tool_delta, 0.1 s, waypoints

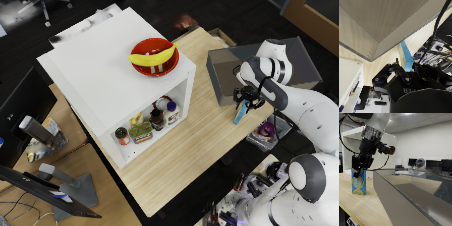R 345 978 521, -14 94 -31, 90 -2 -44, 44. Camera 1078, 1 89 45, 100 -1 0

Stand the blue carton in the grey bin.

R497503500502500501477
